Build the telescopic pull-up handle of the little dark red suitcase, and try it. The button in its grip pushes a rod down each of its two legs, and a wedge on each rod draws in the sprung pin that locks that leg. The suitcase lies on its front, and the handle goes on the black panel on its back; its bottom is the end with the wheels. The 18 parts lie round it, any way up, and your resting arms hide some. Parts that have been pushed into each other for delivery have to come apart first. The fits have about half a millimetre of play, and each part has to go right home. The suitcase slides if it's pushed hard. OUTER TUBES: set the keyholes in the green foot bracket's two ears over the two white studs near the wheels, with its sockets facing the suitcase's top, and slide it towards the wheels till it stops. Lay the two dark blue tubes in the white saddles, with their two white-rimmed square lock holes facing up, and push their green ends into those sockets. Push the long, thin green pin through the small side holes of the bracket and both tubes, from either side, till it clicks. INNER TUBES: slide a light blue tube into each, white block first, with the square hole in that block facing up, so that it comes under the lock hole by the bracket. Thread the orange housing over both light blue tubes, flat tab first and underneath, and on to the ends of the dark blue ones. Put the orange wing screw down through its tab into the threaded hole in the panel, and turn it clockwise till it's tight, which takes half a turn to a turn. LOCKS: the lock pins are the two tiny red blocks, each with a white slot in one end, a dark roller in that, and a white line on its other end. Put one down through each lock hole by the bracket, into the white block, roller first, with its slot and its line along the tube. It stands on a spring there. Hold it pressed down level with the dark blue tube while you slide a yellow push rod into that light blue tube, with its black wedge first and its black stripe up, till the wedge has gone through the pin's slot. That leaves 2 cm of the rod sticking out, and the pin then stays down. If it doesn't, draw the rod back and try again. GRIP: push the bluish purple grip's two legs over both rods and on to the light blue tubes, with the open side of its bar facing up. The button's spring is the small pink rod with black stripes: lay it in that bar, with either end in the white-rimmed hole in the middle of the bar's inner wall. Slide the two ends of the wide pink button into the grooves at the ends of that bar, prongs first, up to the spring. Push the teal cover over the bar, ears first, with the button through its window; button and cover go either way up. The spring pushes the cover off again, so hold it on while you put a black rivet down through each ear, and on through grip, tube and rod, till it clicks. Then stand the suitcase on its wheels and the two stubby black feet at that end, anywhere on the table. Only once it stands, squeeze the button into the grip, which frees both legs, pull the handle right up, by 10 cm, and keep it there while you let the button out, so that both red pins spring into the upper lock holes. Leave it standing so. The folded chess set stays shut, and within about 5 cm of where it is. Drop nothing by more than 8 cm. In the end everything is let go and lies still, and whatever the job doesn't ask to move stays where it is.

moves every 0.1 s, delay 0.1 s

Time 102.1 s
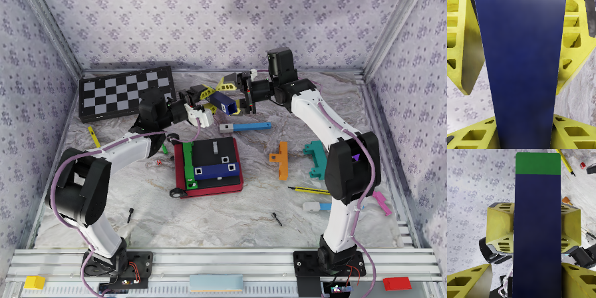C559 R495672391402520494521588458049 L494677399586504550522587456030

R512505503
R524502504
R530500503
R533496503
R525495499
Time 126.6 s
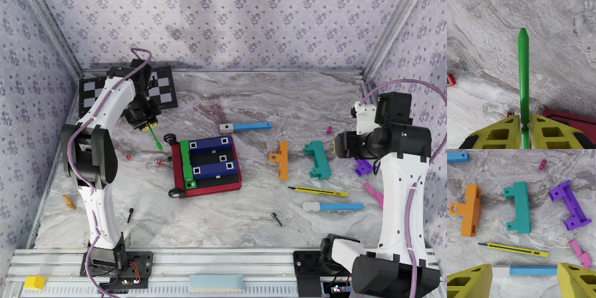C559 R582679357499588547600500503050 L440713395503600510587493549005

L534475472507500500496
L535482471506501499496
L537490470503502499496
L538496469502503499496
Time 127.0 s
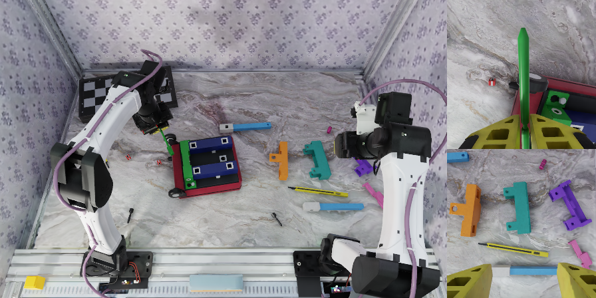C559 R582679357499588547600500503050 L454701383507598518589486542005

L539502467500504499496
L538507465498505499496
L537507465498505499496
L537508464498505498496
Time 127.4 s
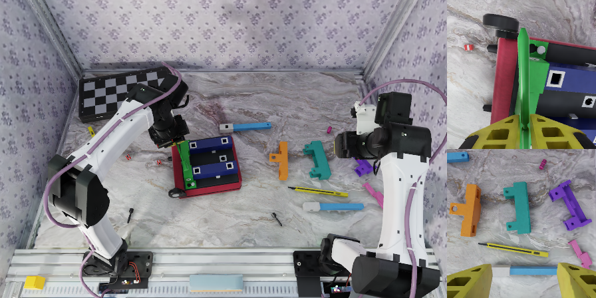C559 R582679357499588547600500503050 L466700371510598516593485535005

L535508460497505498496
L534508459497506497496
L531508456497506497496
L529509454497506497496
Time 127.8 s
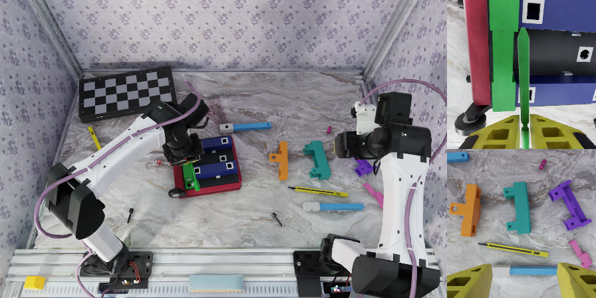C559 R582679357499588547600500503050 L478702354513599512596485523005

L522514452496505499496
L516518452495505501496
L501527457493502505496
L490533462493499508496
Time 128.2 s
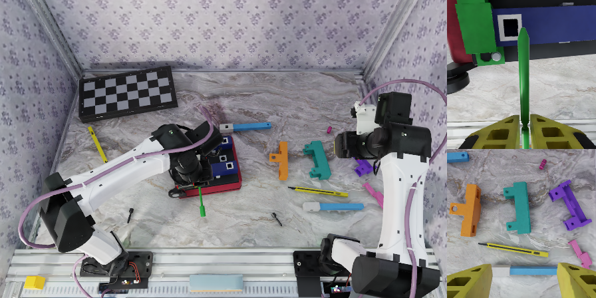C559 R582679357499588547600500503050 L483705339513599507598487515005

L482534473494497509496
L480530482496496509496
L486523497498496507496
L491518507500496505496
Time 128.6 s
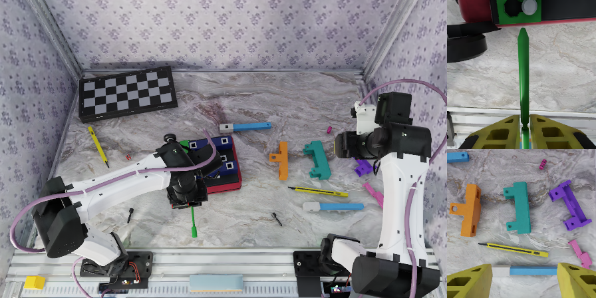C559 R582679357499588547600500503050 L477714329504600499599496515005

L495514515501497503496
L495515519501497503496
L495514516501498504496
L497514510500500504496
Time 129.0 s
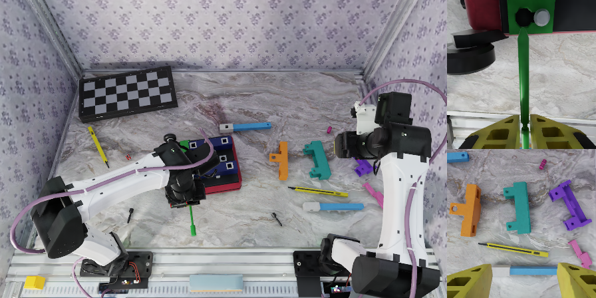C559 R582679357499588547600500503050 L476715331505600500598496519005

L498513506500501505496
L497513505499501505496
L497513505499500505496
L497513505499500505496
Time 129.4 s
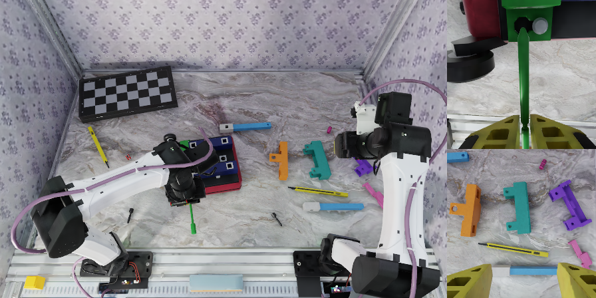C559 R582679357499588547600500503050 L476715332505600500598495518005

L497511505500500504496
L497506503
L498502502
hold
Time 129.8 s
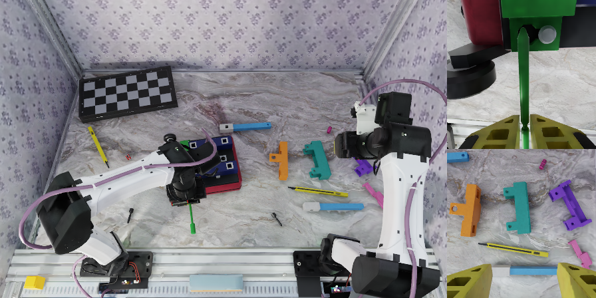C559 R582679357499588547600500503050 L475718333501600500598499518005

hold
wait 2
L502500500
L504501500499501501496
L504501500
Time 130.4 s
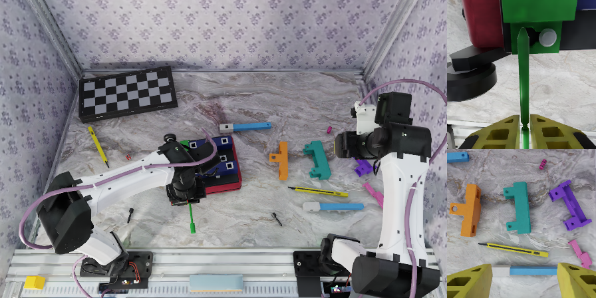C559 R582679357499588547600500503050 L475719333500600499598500518005

L504499500
L504496500
L504495500
L504495500
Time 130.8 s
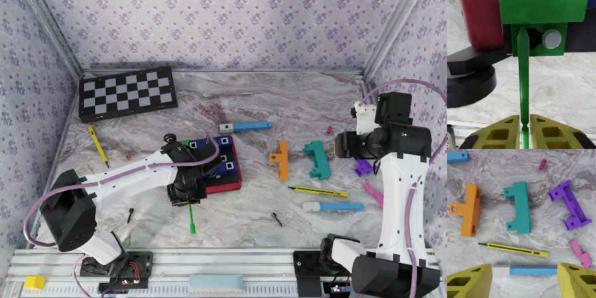C559 R582679357499588547600500503050 L475720333499600498598501518005

L504495501
L503495501
L502497500
L500498499
L499499498
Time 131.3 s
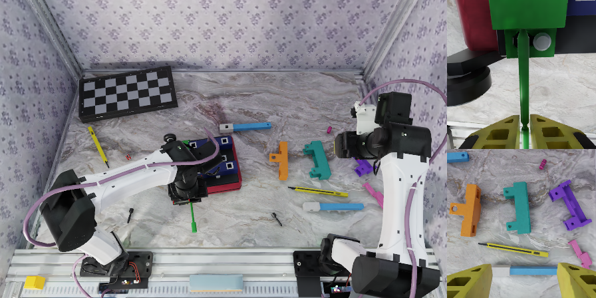C559 R582679357499588547600500503050 L476719334500600499598500518005

L500499498
hold
hold
hold
L498500499
L498500499
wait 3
L499500503
L498500505
L498500507
L499500508
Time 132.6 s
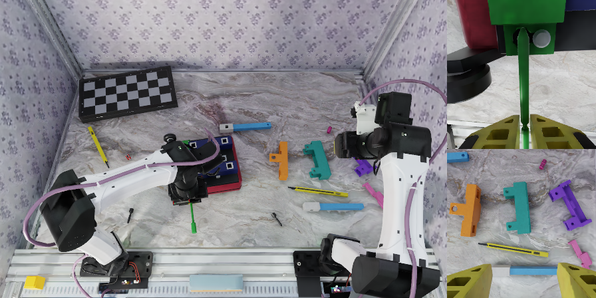C559 R582679357499588547600500503050 L476718334500600499599500517005

L499500509
L499501509
L499502509
L499502508
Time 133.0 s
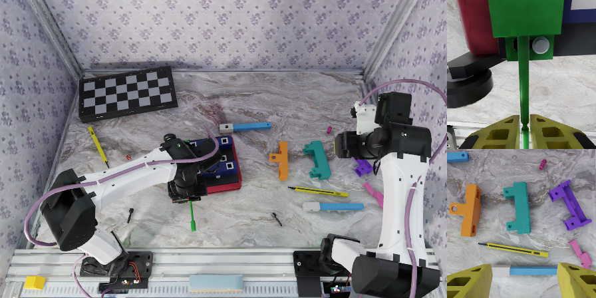C559 R582679357499588547600500503050 L476718335500600499599500516005

L499501506
L500501506
L500501506
L500501506
L500501505
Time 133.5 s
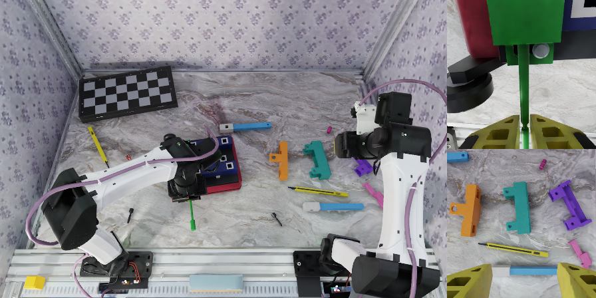C559 R582679357499588547600500503050 L475718336500600498599500516005

L500501504
L500500503
L500500503
L500500502
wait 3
L501501500
L503501499501499500496
L503500499
L503498499
L501498499
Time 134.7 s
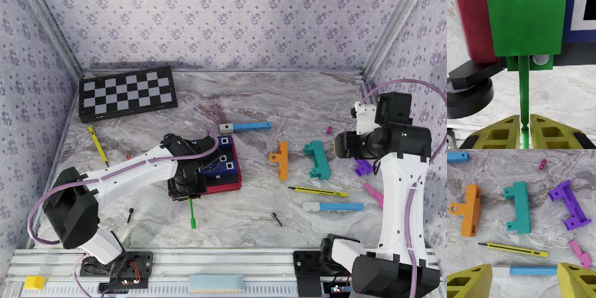C559 R582679357499588547600500503050 L475718337500600498599500517005

L499498500
L500499499
L501500499
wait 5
L502500491498499500496
L503500484495499500496
L502500482494500500496
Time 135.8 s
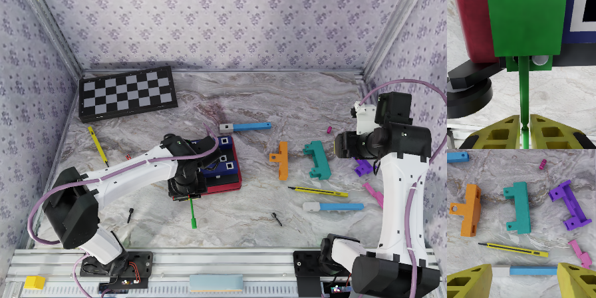C559 R582679357499588547600500503050 L476718336500600499598500518005

L501500481492500500496
L499500488493501500496
L497500494493500500496
L498500494493501500496
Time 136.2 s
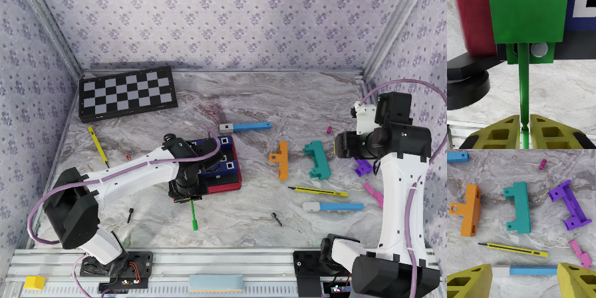C559 R582679357499588547600500503050 L476718335500600498598500519005

L499501493493501500496
L499501492493502500496
L500501492494502499496
L499501492494502499496
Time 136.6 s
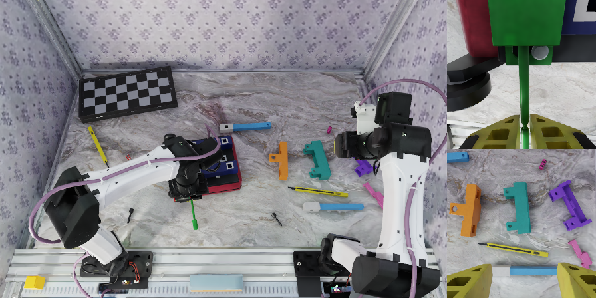C559 R582679357499588547600500503050 L476718336499600498598501520005

L499501492494502499496
L499501492494502499496
L500501493495502500496
L500501495497501500496
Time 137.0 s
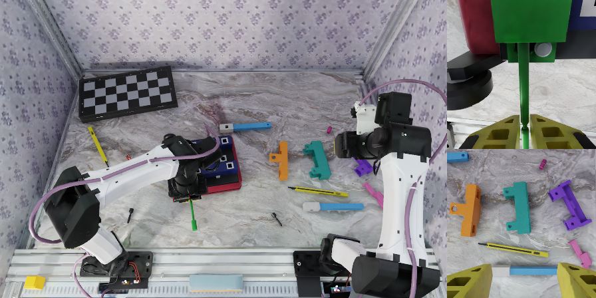C559 R582679357499588547600500503050 L476718335500600495598501519005

L500500497
hold
hold
hold
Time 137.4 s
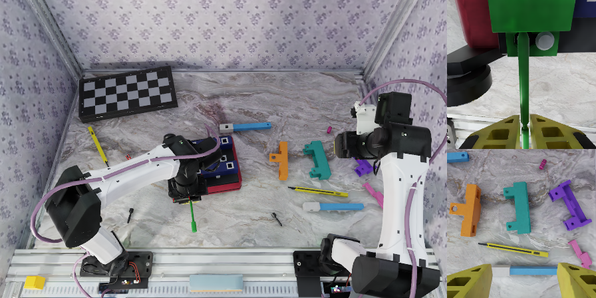C559 R582679357499588547600500503050 L476719334500600492598502518005

hold
L501501499501501500496
L501502498
L501501499
hold
hold
L501501499
L501501499
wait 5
L499501503
L499501506
L498501508
L499501509
L499501511
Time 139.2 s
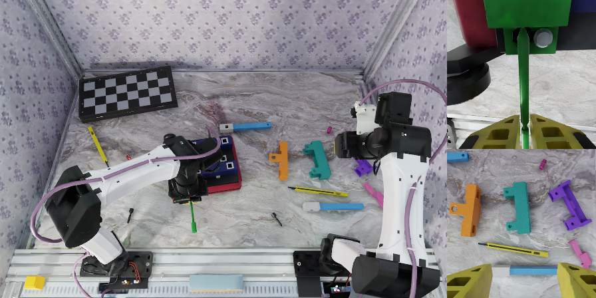C559 R582679357499588547600500503050 L476719334500600492598502518005

L499501512
L500501510
L501501509
L501500509
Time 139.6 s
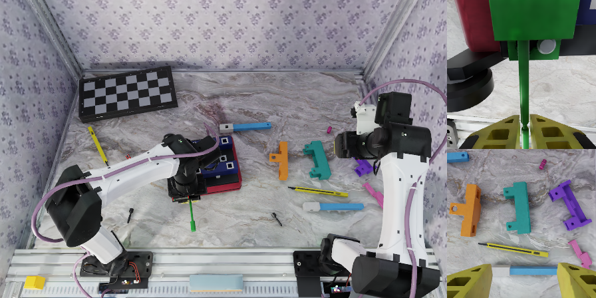C559 R582679357499588547600500503050 L475719334500600492598501517005

L501500509
L501500509
L501500509
L501499509
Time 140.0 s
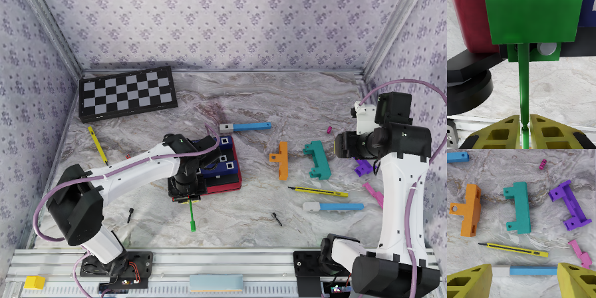C559 R582679357499588547600500503050 L475719334500600490599502517005

L501498509
L501498509503500499496
L501499508504500499496
L500499508504500500496
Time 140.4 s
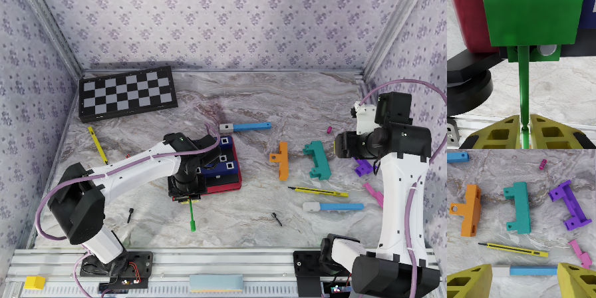C559 R582679357499588547600500503050 L475719334500599488599502517005

L500499507504500500496
L500499507504499500496
L500499507504499500496
L500499507503499500496
L500499506503499500496
L500499506503500500496
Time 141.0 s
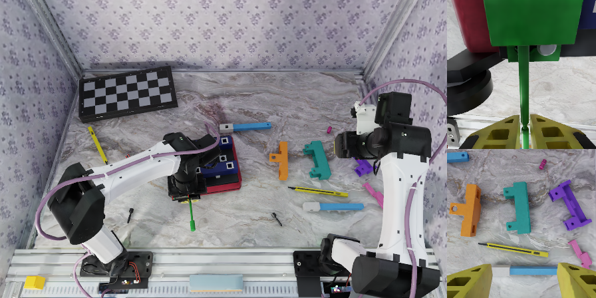C559 R582679357499588547600500503050 L475719335500599489599502517005

L501499504
L502499503
L503499502
L503499501
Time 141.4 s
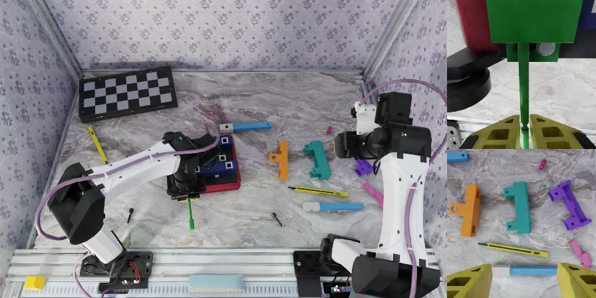C559 R582679357499588547600500503050 L474719336498600491598503517005

L503499501
L503499501
L503499500
L503499501
L503499501
L503499500
L503499500
L502500502
L501500503500501499496
L500500505501502499496
L499500506501503499496
L499501504500503499496
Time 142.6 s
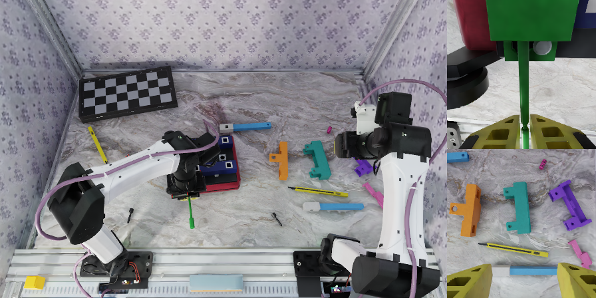C559 R582679357499588547600500503050 L474719337499600491599502517005

L500501503
hold
hold
hold
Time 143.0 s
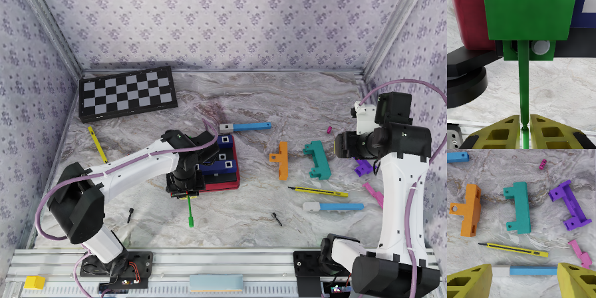C559 R582679357499588547600500503050 L474719337499600492599502516005

hold
L500502502
L499503503500502500496
L498504504500502501496
L497505504500502501496
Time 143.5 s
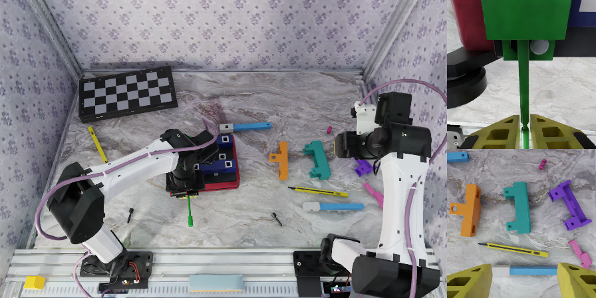C559 R582679357499588547600500503050 L474719338500600492599501514005

L498505504
L499505504499502501496
L499503503
L499502502
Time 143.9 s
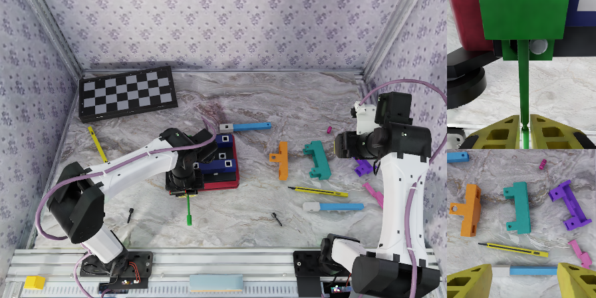C559 R582679357499588547600500503050 L473719339500600492599501512005

L498502500
L497503499
L498503498
L499504497
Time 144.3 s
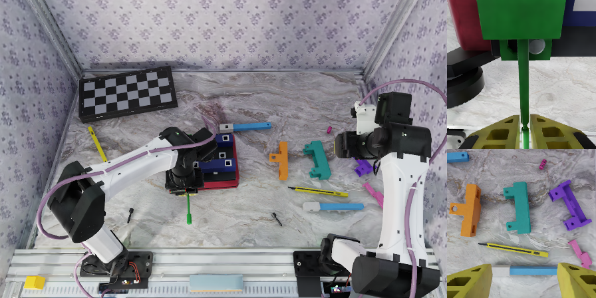C559 R582679357499588547600500503050 L473719340500600492599501512005

L500504497
L499504497
L499504497
L499504497
L499504497
L499504497
L499504497
L499504497
L499504498
L499503498
L499503498
L499502498
L499501498
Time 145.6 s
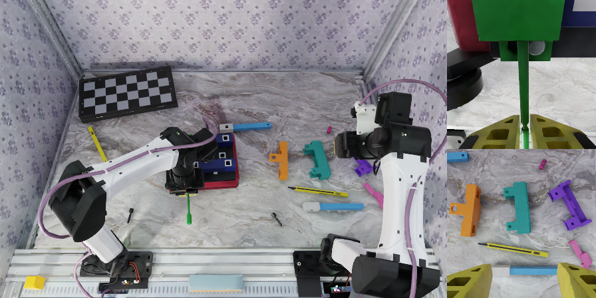C559 R582679357499588547600500503050 L473719340499600492599501511005

L499501498
L499501498
L499501498
L499501498
L499501498
L499501498
L499501498
L499501498
L498500492500501500496
L497499486500502500496
L496498488
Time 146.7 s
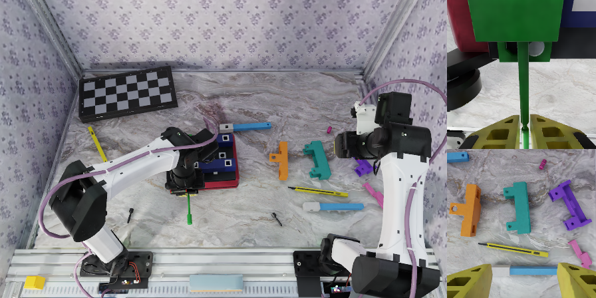C559 R582679357499588547600500503050 L473720340498600494599503511005

L496495490
L496493494497501498496
L496493496497501498496
L496493496497501498496
L496493496497501498496
L497493496497501498496
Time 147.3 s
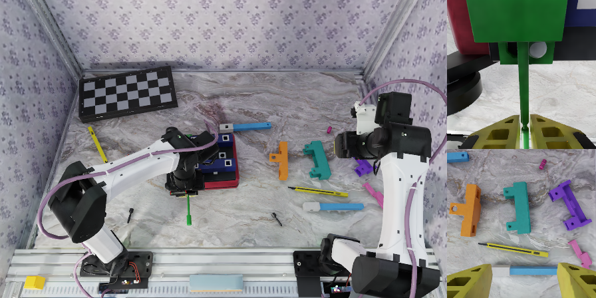C559 R582679357499588547600500503050 L473720340498600495599503510005

L497493496497501498496
L497493496497501498496
L497493496497501498496
L497494496
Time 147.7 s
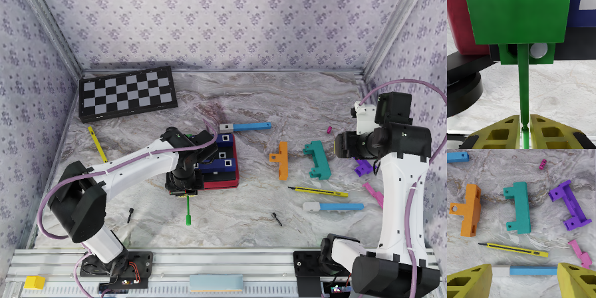C559 R582679357499588547600500503050 L473720340499600493600501510005

L498494496
L499495497
L499495497
L499496497
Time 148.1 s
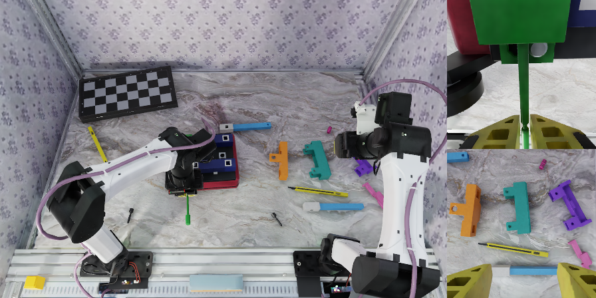C559 R582679357499588547600500503050 L473720339500600493600500509005

L499497497
L499499497
L500500498
L500500498
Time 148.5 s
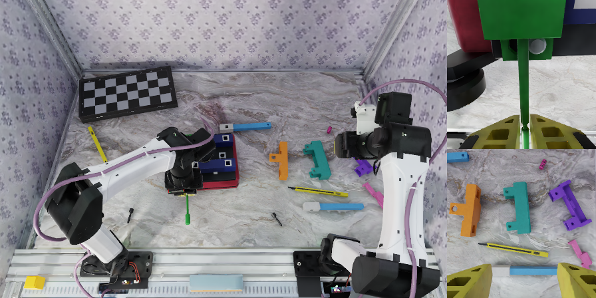C559 R582679357499588547600500503050 L473719339501600493600500509005

L499501498
L499502498
L499502497
L499502497
L499502497
L499502497
L499502496
L498503494499501502496
L498503495
L498503495
L497503496
L497503496
L497503496
L497503496
L497503496
L498503496
